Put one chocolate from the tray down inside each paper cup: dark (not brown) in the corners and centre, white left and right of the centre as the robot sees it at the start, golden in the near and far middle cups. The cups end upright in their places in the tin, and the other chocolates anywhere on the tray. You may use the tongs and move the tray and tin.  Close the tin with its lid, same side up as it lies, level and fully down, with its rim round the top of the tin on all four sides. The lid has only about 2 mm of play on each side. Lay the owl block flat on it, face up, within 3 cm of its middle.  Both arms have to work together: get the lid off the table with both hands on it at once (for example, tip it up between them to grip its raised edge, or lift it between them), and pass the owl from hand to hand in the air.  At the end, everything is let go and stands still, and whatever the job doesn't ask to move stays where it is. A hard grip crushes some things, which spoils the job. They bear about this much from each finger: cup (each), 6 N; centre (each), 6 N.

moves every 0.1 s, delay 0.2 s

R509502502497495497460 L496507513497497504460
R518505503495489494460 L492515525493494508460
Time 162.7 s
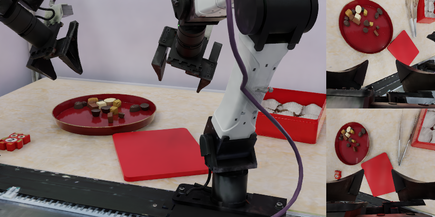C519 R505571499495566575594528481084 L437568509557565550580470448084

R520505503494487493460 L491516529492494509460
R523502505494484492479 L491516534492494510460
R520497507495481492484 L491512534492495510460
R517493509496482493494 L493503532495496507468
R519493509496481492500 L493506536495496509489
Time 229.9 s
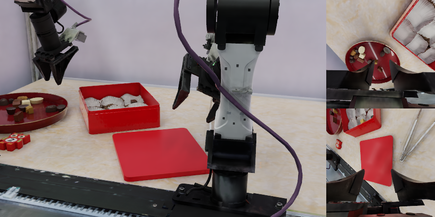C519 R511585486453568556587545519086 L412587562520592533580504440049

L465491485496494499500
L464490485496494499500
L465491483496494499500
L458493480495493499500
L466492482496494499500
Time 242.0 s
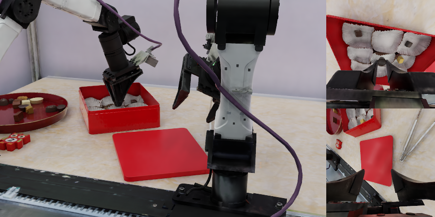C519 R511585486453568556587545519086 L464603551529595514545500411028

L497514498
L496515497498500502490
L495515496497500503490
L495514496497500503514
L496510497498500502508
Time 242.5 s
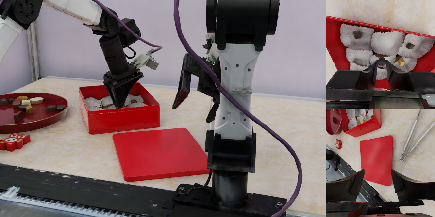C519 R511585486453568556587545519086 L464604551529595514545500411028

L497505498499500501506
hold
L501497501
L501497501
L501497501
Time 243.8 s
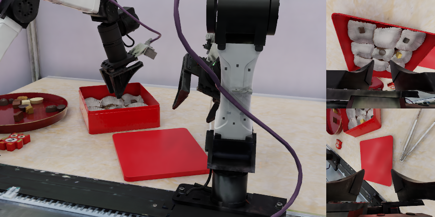C519 R511585486453568556587545519086 L458592551526595515553499415051

L453488504500470500500
L457488507502470498500
L459486510503469498500
L459485511504469497500
L459484512505469498500
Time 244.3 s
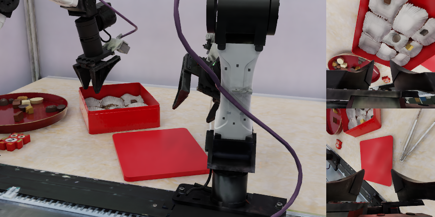C519 R511585486453568556587545519086 L441592551518597519575499434051

L458486510504469498500
L458486510504469498500
L458488510504469498500
L457488509504469499500
L457488509504470499500
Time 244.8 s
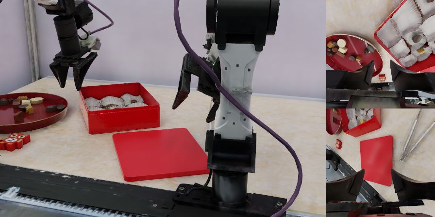C519 R511585486453568556587545519086 L425590554510596525593500464051

L457488508504470499500
L456489508504470499500
L456489508504469500500
L456489508504469500500
L456490507504469500500
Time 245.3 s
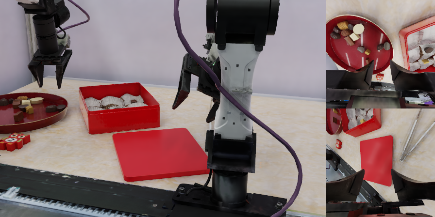C519 R511585486453568556587545519086 L407590558500596527600500501051

L456491506503470501500
L468490503503478501500
L473495503503480501500
L478500501502482501500
L480501500502483501500
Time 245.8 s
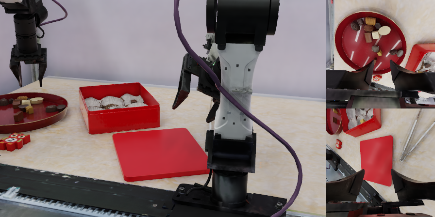C519 R511585486453568556587545519086 L394590560492596527596500529051

L482504502503487501500
L488506502503491501500
L493507502503495501500
L494506503503496501500
L494505504503496501500
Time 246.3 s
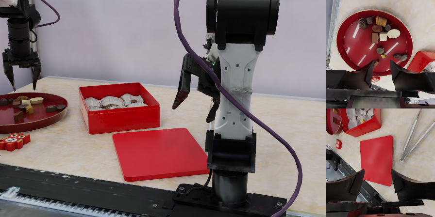C519 R511585486453568556587545519086 L390594559489596526593500538051

L494505503503496501500
L493506503502496501500
L493507502501496501500
L494504503501496501500
L494503502501496501500
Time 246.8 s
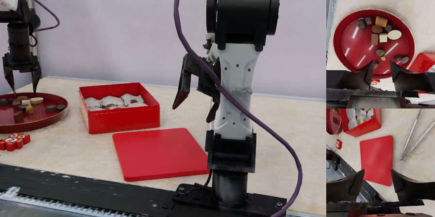C519 R511585486453568556587545519086 L390596559489596527593500538051

L495503500500497501500
L495503500500497501500
L495502499500497501500
L495502500500497501500
L495502499500497501500
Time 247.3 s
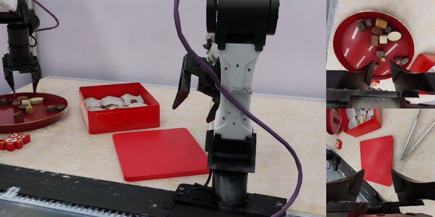C519 R511585486453568556587545519086 L390597560489595528592499538051

L496501500
L498501500
hold
hold
hold
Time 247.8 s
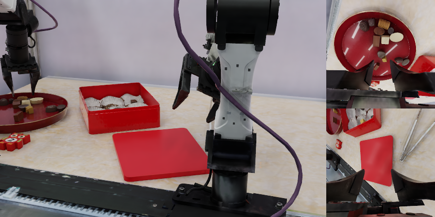C519 R511585486453568556587545519086 L388597560488595528591500541051

hold
L500506500
L499513500
L499517500
L500519501
L500518502
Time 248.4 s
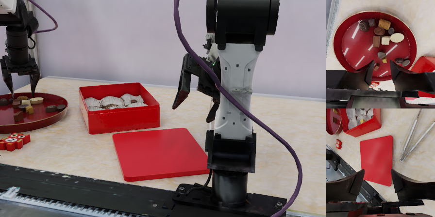C519 R511585486453568556587545519086 L388601559487595528591500541051

L500516503
L500516503
L500516503
L500512503
L500507503
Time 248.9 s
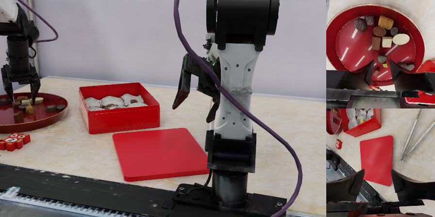C519 R511585486453568556587545519086 L388606559487595528591500541051

L500502503
L500500502
hold
hold
L500501500499500500465
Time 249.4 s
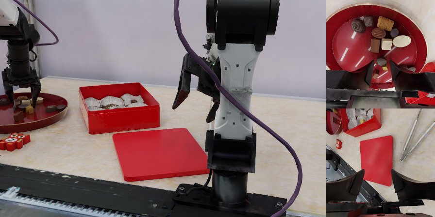C519 R511585486453568556587545519086 L388608560487595528591500541051

L500501500499500500465
L500501500499500500475
L500500501500500500487
L500499501500500500487
L500500501500500500487
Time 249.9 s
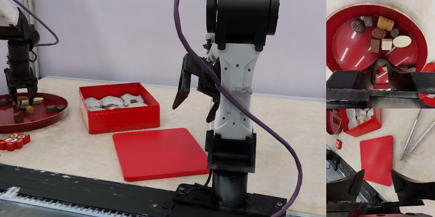C519 R511585486453568556587545519086 L388608560487595528591500541031

L500477501
L500454501
L507437498500502500490
L513428493500503500490
L521440483499511500490
L527455477496519500490
L535474472494525499490
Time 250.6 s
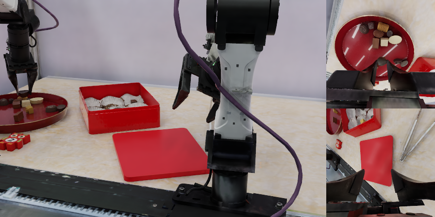C519 R511585486453568556587545519086 L391591561488595528592500538031

L539484472493528499490
L542486474494530498490
L545486475495531497490
L546486477496531496490
L545486477496530496490
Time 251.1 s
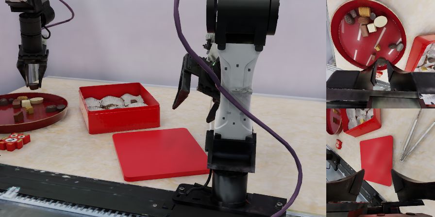C519 R511585486453568556587545519086 L403589553494597522599504511031

L545488477496530496490
L545489476495530496490
L545491476494530496490
L544494475493530497490
L544496474492530497490
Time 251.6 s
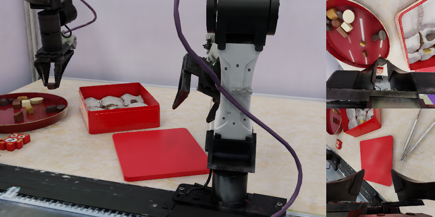C519 R511585486453568556587545519086 L419587546503598518597501477031

L543496473492531497490
L543495473492531497490
L543495473492531497490
L543495472492530497490
L541495471492530497490
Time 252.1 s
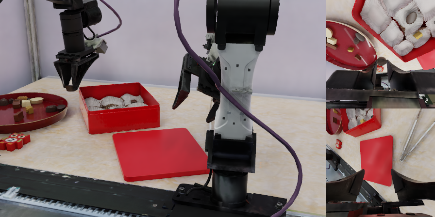C519 R511585486453568556587545519086 L436587538509599508582498442031

L529495476493522498490
L525495478493520498490
L522495480493519498490
L523495481493518498490
L518495482494515498490
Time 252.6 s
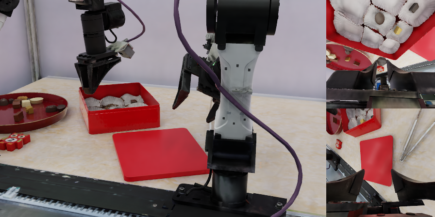C519 R511585486453568556587545519086 L447587534510599501566494425031

L515499482495512498490
L510502484495509498490
L508504488496507498490
L508506489496507498490
L508507488496507498490
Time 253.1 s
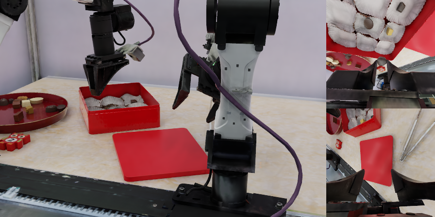C519 R511585486453568556587545519086 L451588531510599497558492419031

L509508487496506498490
L509509487496506497490
L508508488496505497490
L506505489496505498490
L506502490497504498490
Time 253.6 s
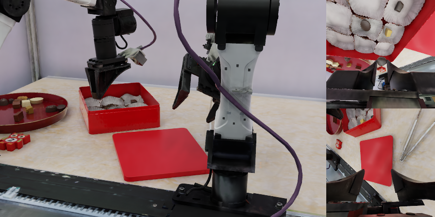C519 R511585486453568556587545519086 L452591530510599496555491417031

L506501490497504498490
L506500490497504498490
L506500490497504498490
L505500491497503498490
L503500493498502498490
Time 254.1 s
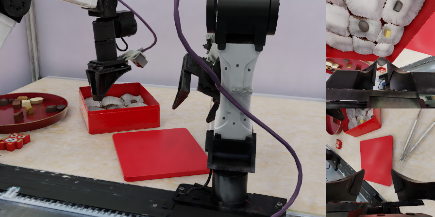C519 R511585486453568556587545519086 L453591529511599495553490416031

L500500496
L499500498
L500497501
L500497502
L500497502
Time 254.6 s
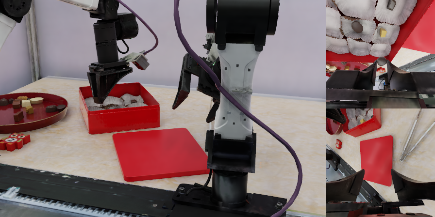C519 R511585486453568556587545519086 L453592527511599492551487415031

L500497502
L500497501
L499497501
L499497501
L499497501
L500497500
L500497500
L500497500
L500497500
L500498500
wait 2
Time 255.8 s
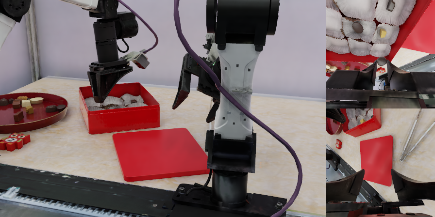C519 R511585486453568556587545519086 L454591527512599493551488415031

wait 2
L500511501
L500521502
L500527502
L502527503
L504527504
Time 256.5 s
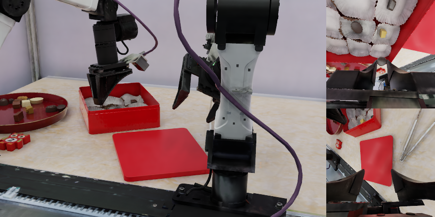C519 R511585486453568556587545519086 L453596527511599492551487415031

L504528504
L503530503
L503532502
L502527502
L502522502
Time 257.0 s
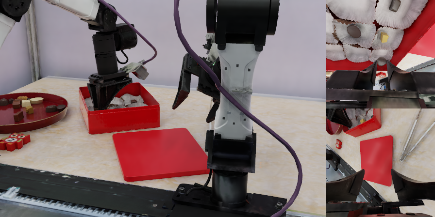C519 R511585486453568556587545519086 L454602527513599494551488415031

L501518501
L500516500498500503490
L499516499498500503490
L498516499497500503490
L498514500498500503514
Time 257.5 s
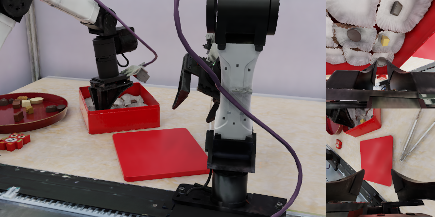C519 R511585486453568556587545519086 L454603528514599495551488415031

L499508500499500502508
L501501501500500500506
L501498501
L501497502
L501497501
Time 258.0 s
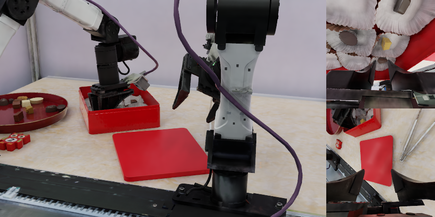C519 R511585486453568556587545519086 L454607527511599492551487415038

L501497501
L501477501
L501456501
L493440505502499499505
L482433506502498499505
L465448508503496499500
L454463513503495499500
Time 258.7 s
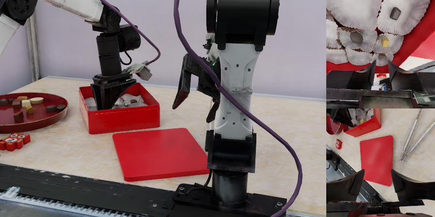C519 R511585486453568556587545519086 L455597529513599494551488415042

L453478515504495499500
L452490514504496500500
L454495515505497499500
L459495515506497498500
L460493520507497496500
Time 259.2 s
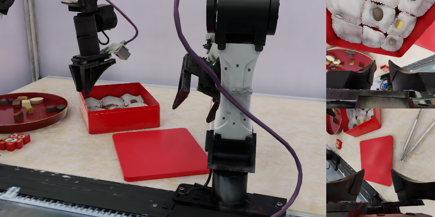C519 R511585486453568556587545519086 L438589534514599498558490419043

L461492523508497495500
L463494521508497495500
L462495521508497496500
L462494520508497496500
L465494520508498496500
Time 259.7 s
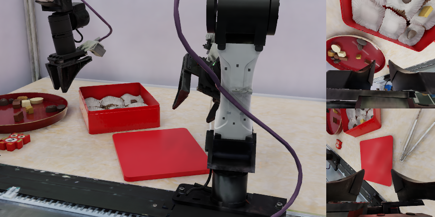C519 R511585486453568556587545519086 L422589542516599505565493424043

L463494520508498495500
L463494520508498495500
L465494518508498495500
L468499517508498495500
L474503515507499495500
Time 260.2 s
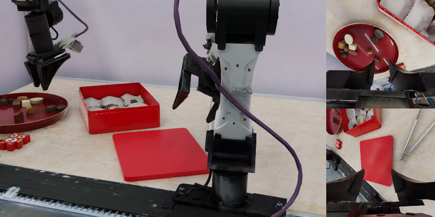C519 R511585486453568556587545519086 L405589549517598513570497429042

L479505513506500495500
L485504512506501495500
L493506509505501496500
L498509505504502496500
L502510503503502497500
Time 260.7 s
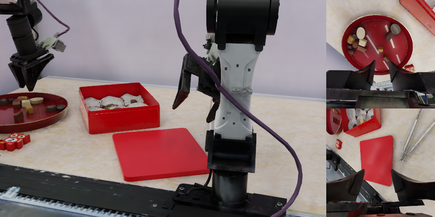C519 R511585486453568556587545519086 L395592554519596519573499431042

L502510502502502497500
L502508503502501497500
L501509503502501497500
L501511502501501497500
L501511501501501497500
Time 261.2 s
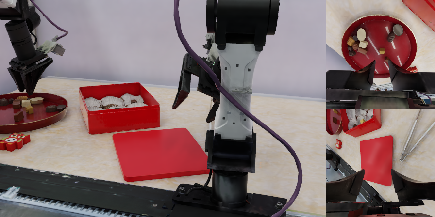C519 R511585486453568556587545519086 L396594554519596521572500431043

L501508501
L501507500
L501505500
L501505500
L501504499
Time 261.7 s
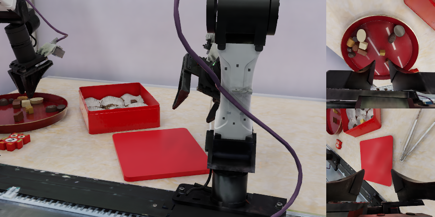C519 R511585486453568556587545519086 L395596555520596522572501431043

L501504499
L501504499
L501503499
L502502500
hold
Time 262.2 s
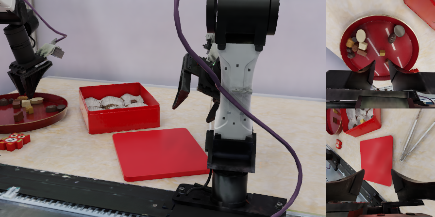C519 R511585486453568556587545519086 L395597555522595522572500430043

hold
hold
hold
hold
hold
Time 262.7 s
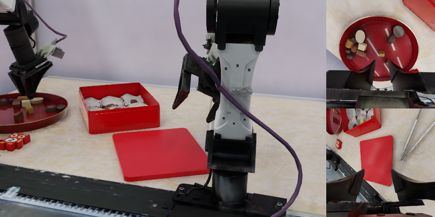C519 R511585486453568556587545519086 L396597555522595521571499430043

L501506500
L502513500
L502517500
L502518500
L502516502
L502514504
L502515504
L502515503
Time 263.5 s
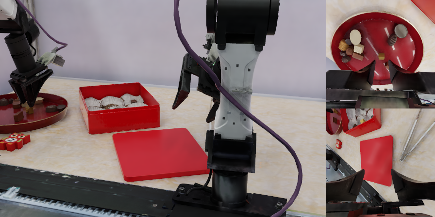C519 R511585486453568556587545519086 L396604554522595520571498430043

L502510502
L502505502
L502500503
L502499502
hold
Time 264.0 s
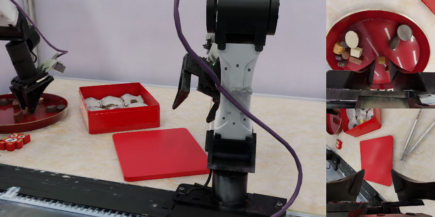C519 R511585486453568556587545519086 L396608554522595521571499430043

hold
L501500500500500500464
L500500500500499500464
L500500500500499500474
L500500499499499500487
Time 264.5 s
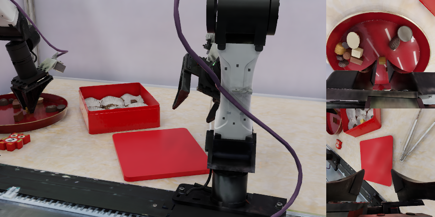C519 R511585486453568556587545519086 L396608555522595522571499430020

L500500499499499500487
L500500499499499500487
L500477499
L500455499
L508437502500501500490
L517423506
L530437505503503499490
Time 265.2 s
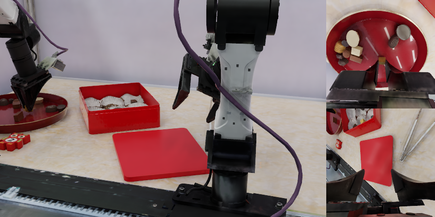C519 R511585486453568556587545519086 L396602555522596519572497431020

L538457501502504499490
L540477499500504499490
L540487502500503499490
L541492509501503499490
L542496511501502499490
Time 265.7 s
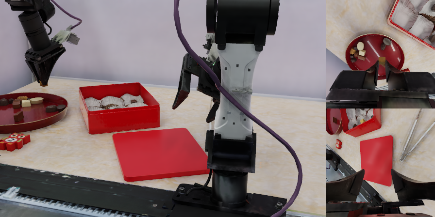C519 R511585486453568556587545519086 L413586558527594521567498425020

L543496512502502499490
L543495512503502499490
L543493514503502499490
L543493514504503499490
L543494515503503499490
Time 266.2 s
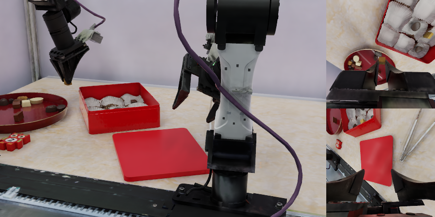C519 R511585486453568556587545519086 L430587561530593521562497422020

L542495513503503499490
L542495513503503499490
L539494511503502499490
L534494510503502499490
L528494509
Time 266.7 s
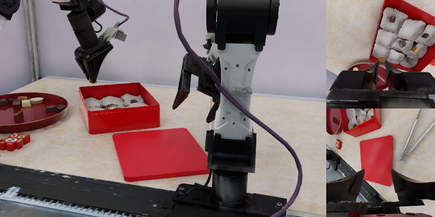C519 R511585486453568556587545519086 L448587566534592521557498418020

L517494507
L511499506
L506503504501500501490
L506505505
L508505505
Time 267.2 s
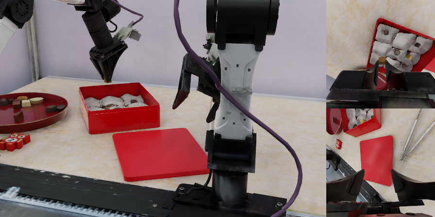C519 R511585486453568556587545519086 L454588567535592521557497418020

L509503506503501500490
L510501508504501499490
L510499509505501498490
L510499510505500498490
L508498510505500498490
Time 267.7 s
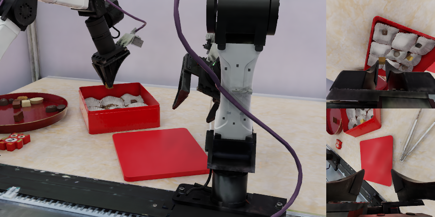C519 R511585486453568556587545519086 L456592566534592518556496417020

L506498508504500499490
L505498507504500499490
L504498507503500500490
L504498506503500500490
L503498506503500500490
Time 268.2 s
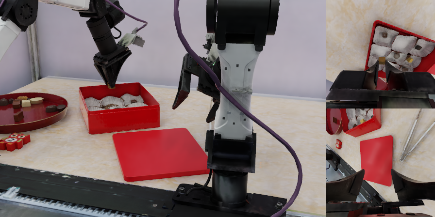C519 R511585486453568556587545519086 L457592567535592520556497417020

L503496506503500500490
L503494506503500499490
L502495505
L501498502
hold
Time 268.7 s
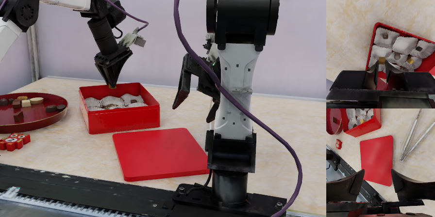C519 R511585486453568556587545519086 L458592568535591522556499417020

hold
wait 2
L500510500
L501520500
L500527500
L499530498
